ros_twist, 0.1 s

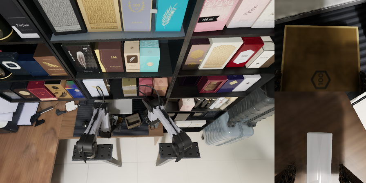R 296 -151 19, 29 -18 -94, -52 -86 1, 53. L 284 182 32, 55 -16 -82, -27 -96 1, 88. Camera -111 -24 1339, 47 1 -88, -2 -100 -2

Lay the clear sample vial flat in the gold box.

right_twist: {linear: {x: 0.000, y: 0.000, z: 0.000}, angular: {x: 0.00, y: 0.00, z: 0.00}}
right_gripper: {position: 0.052}
left_twist: {linear: {x: 0.000, y: 0.000, z: 0.000}, angular: {x: 0.00, y: 0.00, z: 0.00}}
left_gripper: {position: 0.084}
